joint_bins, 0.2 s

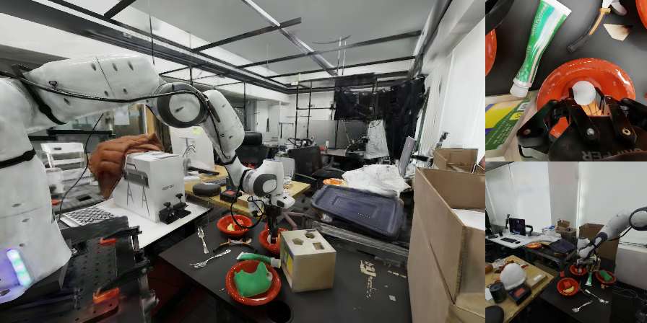R joints -5 72 5 -73 -11 147 38, 707 -9 58, 1 0 -100, 56 83 0, 38. Camera 169 -561 548, 56 81 -20, 82 -57 0

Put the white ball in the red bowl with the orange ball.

128 132 128 132 128 128 128 0
